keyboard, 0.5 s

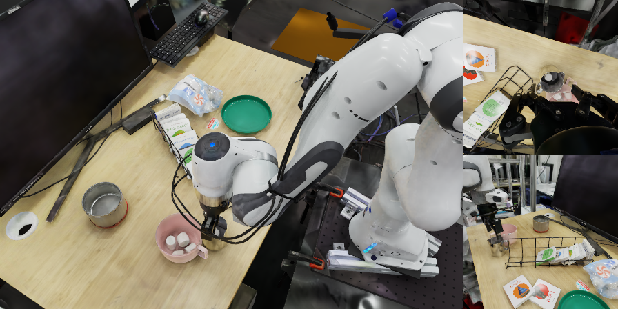R -38 913 427, -1 100 1, -26 0 -97, 88. Camera 1030, 1 82 58, 100 -1 0

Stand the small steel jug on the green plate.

-
